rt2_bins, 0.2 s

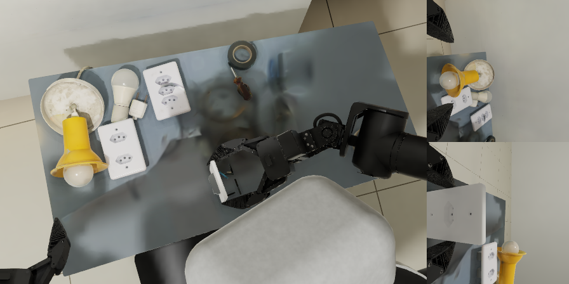R 251 13 58, -6 93 -35, 100 7 -1, 80. L 274 328 255, 80 -24 -55, -27 -96 2, 92. Camera 151 47 1141, 17 -5 -98, -30 -96 0

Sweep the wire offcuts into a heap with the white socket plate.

0 128 124 128 128 128 130 90 128 128 128 128 128 128 0
